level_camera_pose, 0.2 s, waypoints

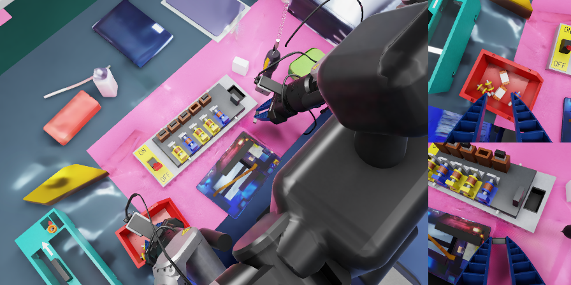R 138 1051 460, -56 83 8, 34 14 93, 21. L -158 1003 93, -47 85 24, 46 0 89, 36. Camera 1150, 0 94 33, 100 0 0
R534763365444583508534514593021 L460751273453585524546500589036

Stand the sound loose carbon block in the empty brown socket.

R523754360447584510554524580000
